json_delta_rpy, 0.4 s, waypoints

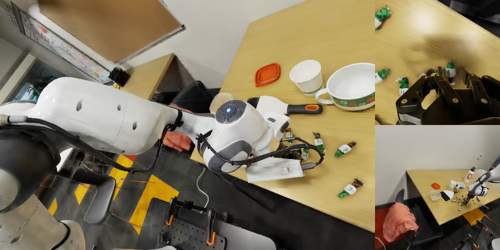R 413 -305 14, -1 0 -100, -21 98 0, 42. Camera 214 -519 636, 38 71 -59, 25 -69 -67

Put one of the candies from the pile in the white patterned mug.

{"arm": {"position": {"x": 0.5, "y": -0.5, "z": 0.3}, "rotation": {"roll": 0.0, "pitch": -0.1, "yaw": 0.0}, "grip": 0.02}}
